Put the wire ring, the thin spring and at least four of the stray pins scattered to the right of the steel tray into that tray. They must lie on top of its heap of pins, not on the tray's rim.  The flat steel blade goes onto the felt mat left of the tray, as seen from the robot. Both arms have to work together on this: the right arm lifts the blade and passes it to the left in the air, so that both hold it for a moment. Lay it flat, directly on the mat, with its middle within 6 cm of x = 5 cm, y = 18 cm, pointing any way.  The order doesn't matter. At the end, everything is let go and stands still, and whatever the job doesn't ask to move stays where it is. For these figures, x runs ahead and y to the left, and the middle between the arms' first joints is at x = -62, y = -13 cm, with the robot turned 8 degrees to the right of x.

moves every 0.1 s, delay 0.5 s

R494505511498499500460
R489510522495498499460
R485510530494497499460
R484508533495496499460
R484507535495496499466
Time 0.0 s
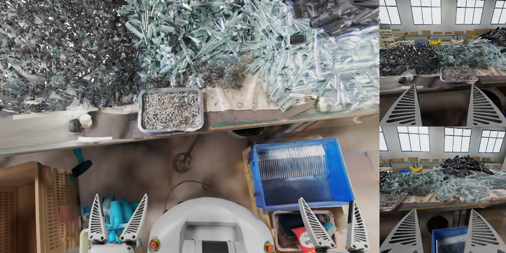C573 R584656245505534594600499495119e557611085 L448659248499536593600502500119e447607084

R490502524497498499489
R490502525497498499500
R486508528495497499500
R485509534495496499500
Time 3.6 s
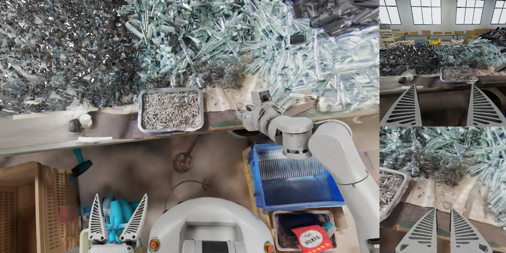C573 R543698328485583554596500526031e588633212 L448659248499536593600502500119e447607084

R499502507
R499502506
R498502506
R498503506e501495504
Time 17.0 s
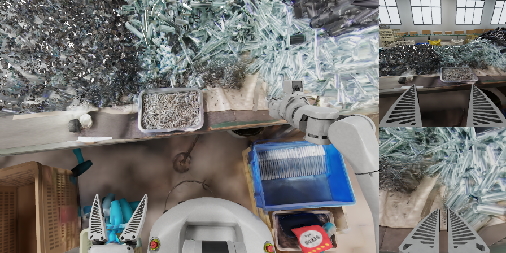C573 R573704339497582557600501505016e593629214 L448659248499536593600502500119e447607084

R502503498
R502503498
R502503498
R502502498
R502502498
R501502498
R501502498
R501502498
R501502498
R501502499
R501502499
R500502499
R500502499
R501502499
R501502499
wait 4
R500502497500501499500
R501502494
R499502494
R498502497
R498501500
R498502501
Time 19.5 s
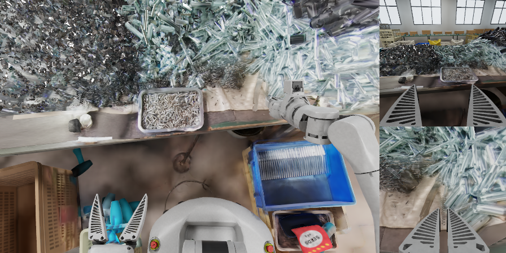C573 R573704339497582557600500504016e593629214 L448659248499536593600502500119e447607084

R499502501
R499502501
hold
hold
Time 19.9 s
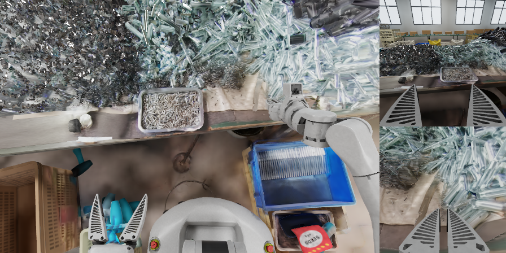C573 R574706337499583556600499503016e593630213 L448659248499536593600502500119e447607084

R498498501
R498498502
R498498502
R498498502
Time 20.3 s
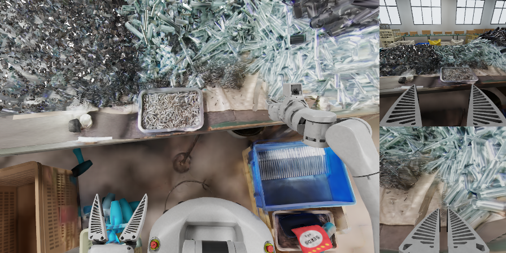C573 R574707337499583556600499503016e593630213 L448659248499536593600502500119e447607084

R499498501
R499499501
hold
R498500501500500501495
R497501501500500501495
R498502501
hold
R500501500
R501501500
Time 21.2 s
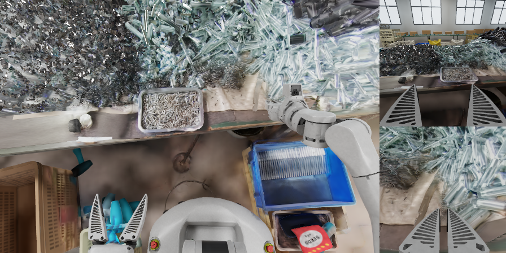C573 R574707337499583556600499503015e593631213 L448659248499536593600502500119e447607084

R501502500
R501502500
R500501500500500499495
R500501500500500499495
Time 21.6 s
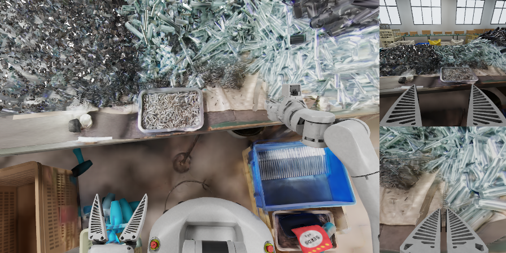C573 R573707338498583556600500503011e593631213 L448659248499536593600502500119e447607084

R500501500500500500495
R500501500500500500495
R500501500500500500495
R499499499500500500507
R498497499
